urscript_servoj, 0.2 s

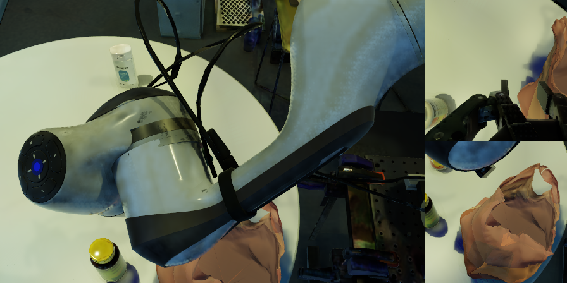R joints 13 26 2 -98 -18 98 -22, 548 73 148, -31 -36 -88, -71 70 -4, 38. Camera 473 395 815, 4 -54 -84, -100 -7 0
servoj([0.2295, 0.4479, 0.0375, -1.7154, -0.3187, 1.7028, -0.3920])
rq_move(143)

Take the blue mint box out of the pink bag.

servoj([0.2052, 0.3260, 0.0460, -1.8811, -0.2418, 1.8062, -0.3439])
rq_move(142)
